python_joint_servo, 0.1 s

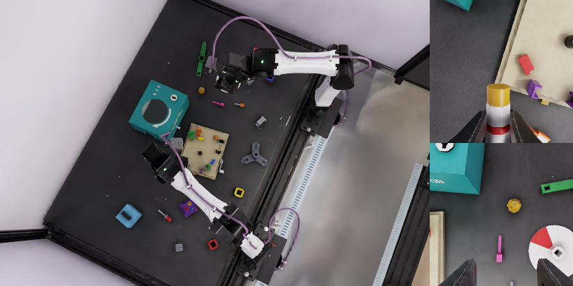R joints 22 92 85 -52 7 13, 383 -174 209, 52 7 -85, 12 -99 -2, 39. L joints -16 115 99 -63 11 47, 403 149 115, 12 -24 -96, -91 -42 -1, 14. Camera 192 275 1369, 9 -20 -98, -90 -43 0
right.servo_j([0.385, 1.605, 1.487, -0.907, 0.122, 0.233])
right.gripper.move(0.039)
left.servo_j([-0.283, 2.012, 1.735, -1.104, 0.194, 0.829])
left.gripper.move(0.014)

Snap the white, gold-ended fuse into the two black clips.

right.servo_j([0.380, 1.596, 1.463, -0.941, 0.117, 0.204])
right.gripper.move(0.040)
left.servo_j([-0.370, 1.949, 1.693, -1.127, 0.182, 0.797])
left.gripper.move(0.000)
